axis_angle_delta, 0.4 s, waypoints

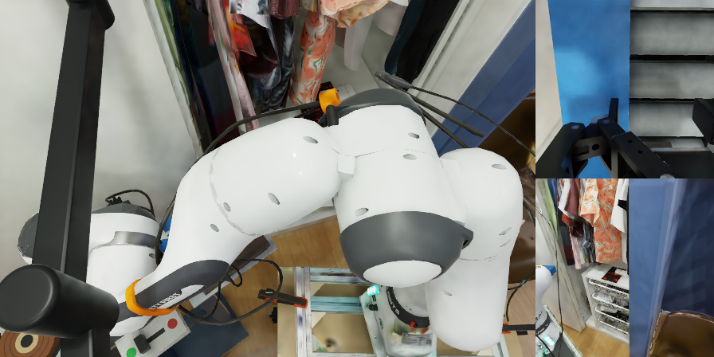R 630 -3 164, 0 0 -100, -61 79 0, 68. Camera 322 146 968, 1 -45 -89, -100 -2 0

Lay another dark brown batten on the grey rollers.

position: -0.2 0.1 2.2; rotation: 0.06 -0.90 -0.43 0.2; gripper: 6.8
